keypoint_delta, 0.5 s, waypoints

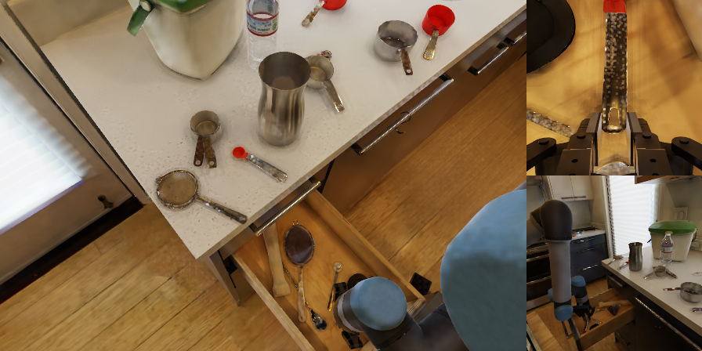R 177 831 64, 0 100 0, 17 0 -99, 18. Camera 552, 0 89 46, 100 0 0

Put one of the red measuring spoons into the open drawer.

R499489501498501513503501485
